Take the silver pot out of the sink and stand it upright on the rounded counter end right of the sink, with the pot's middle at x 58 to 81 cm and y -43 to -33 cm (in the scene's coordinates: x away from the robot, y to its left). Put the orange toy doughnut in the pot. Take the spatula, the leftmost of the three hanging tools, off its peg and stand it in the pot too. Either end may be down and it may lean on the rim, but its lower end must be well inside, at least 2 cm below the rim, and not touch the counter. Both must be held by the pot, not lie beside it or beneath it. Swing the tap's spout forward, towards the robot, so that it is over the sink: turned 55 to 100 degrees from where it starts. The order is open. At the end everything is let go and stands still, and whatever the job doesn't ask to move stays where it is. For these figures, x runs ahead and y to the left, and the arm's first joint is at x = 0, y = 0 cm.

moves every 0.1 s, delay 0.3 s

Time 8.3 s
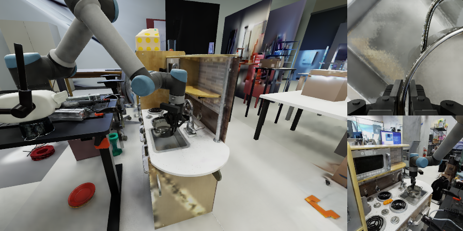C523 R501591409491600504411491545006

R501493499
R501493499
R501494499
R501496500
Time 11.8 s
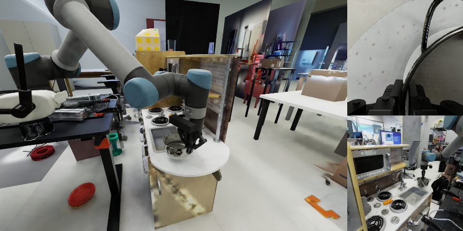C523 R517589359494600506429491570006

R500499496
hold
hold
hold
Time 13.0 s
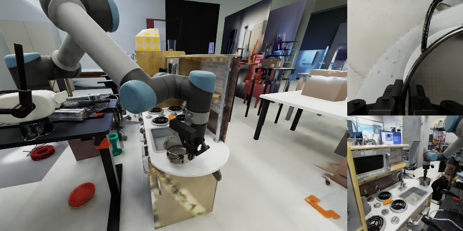C523 R517590353494600506432491573006

R501510500
R501506500
R500504500500500500520
R500502500500500500520
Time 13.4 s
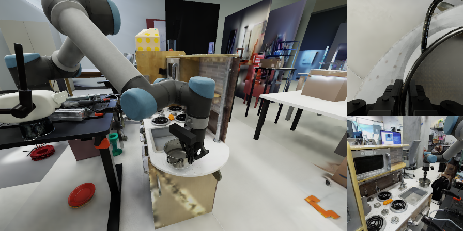C523 R517594353494600506432491573006

R500501500500500500520
R500501500500500500520
R500500500500500500509
hold
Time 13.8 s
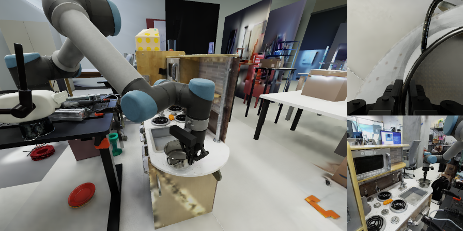C523 R517595353494600507432491573011

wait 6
R501476499
R502452498
R489439502499492497534
R475431507499485494534
R461434512498478491534
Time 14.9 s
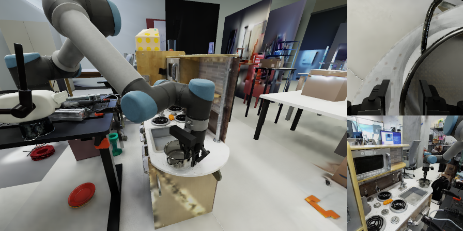C523 R517594353494600507432491573026

R451438515497473489534
R446441518497470487519
R443443519497469487500
R445447518497470487500
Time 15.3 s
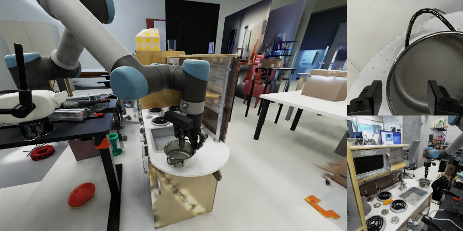C523 R513580354497600506425494566048

R447450518497471488500
R458461514497477491500
R469470510498483493500
R480480507498489495500
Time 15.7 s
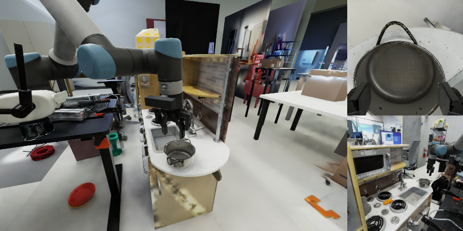C523 R501568358505600504412502548060

R487486504499493497500
R493491502499496498500
R496493501
R498495501
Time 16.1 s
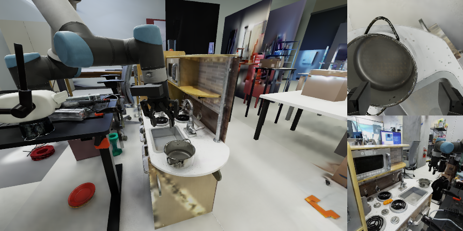C523 R491560361511599504405510530060

R499496500
R499496500
R500496500
R500496500
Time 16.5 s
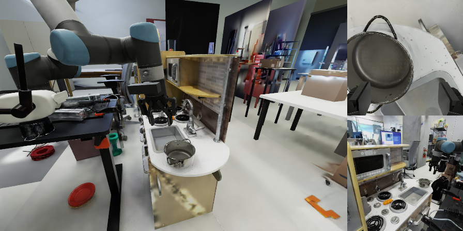C523 R490559361512599504405511528060

R500497500
hold
hold
hold
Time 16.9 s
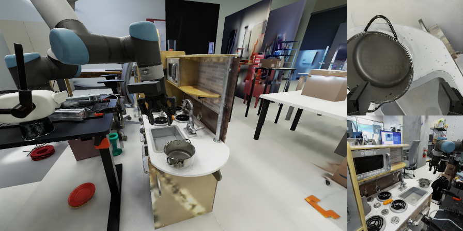C523 R490558361513599503405511528060

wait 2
R503504508
R510510532499497499500
R519520568498493498500
R525532611497488497500
R521529599498490497500
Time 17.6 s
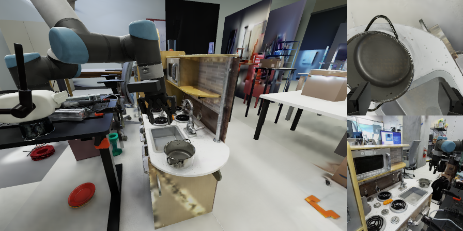C523 R490557362513599503405512527060

R518537630498487496500
R511529600499490497500
R505536631498487496500
R501529602499490497500
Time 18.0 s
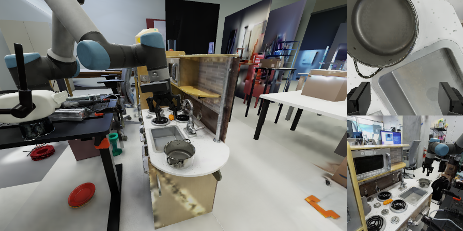C523 R495562381516599502403515520060

R493535633499487496500
R491528603499490497500
R481533629499487496500
R482527599499490497500
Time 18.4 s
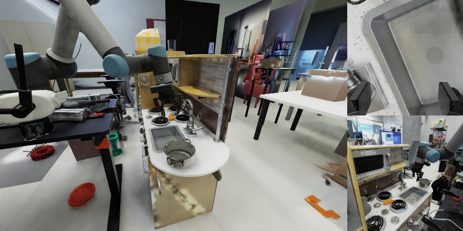C523 R498569409519598502402519510060

R471530618500488496500
R462531625500487496500
R467526600500490497500
R464525594501490497500
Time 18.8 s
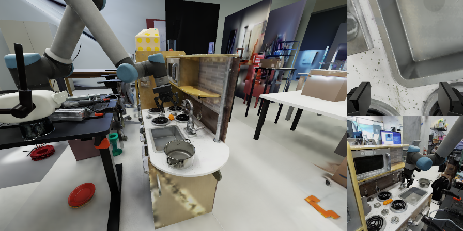C523 R495575437522597504403522501060

R469520572501492498500
R476516550500495498500
R483512531500497499500
R490509517
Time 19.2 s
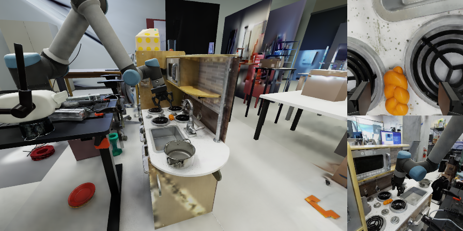C523 R488580462526596506404526492060

R494507508
R496506504
R497505502
R497505501
